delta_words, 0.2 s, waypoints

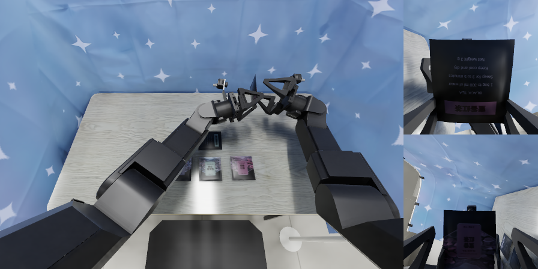R 196 435 418, -90 -13 41, -1 96 27, 98. L 174 441 376, 96 -9 26, -1 -96 -27, 74. Base. Camera 610, 0 87 50, 100 0 0

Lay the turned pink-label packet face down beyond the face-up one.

R right 27 down 8 near 4 tipright 1 open 2 L left 2 down 16 near 7 close 6 B500500500
